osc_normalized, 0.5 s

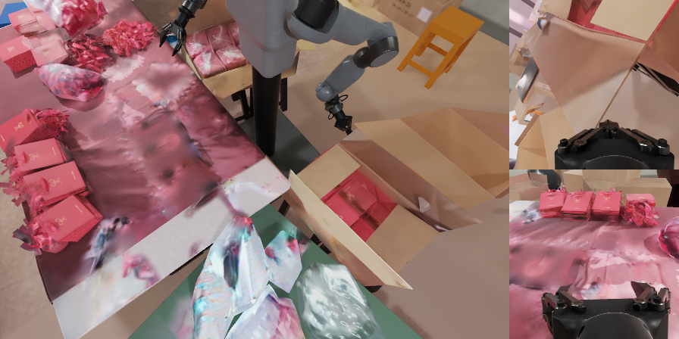R 301 -337 492, 80 20 -56, 24 -97 0, 89. L -298 370 150, -16 78 -61, 60 -42 -68, 0. Camera 502 707 1284, -22 -37 -90, -83 55 -2

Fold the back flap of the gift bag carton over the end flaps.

[0.000, 0.000, 0.000, 0.000, 0.000, 0.000, -1.00, 0.042, 0.002, 0.567, -0.085, -0.125, -0.079, 1.00]
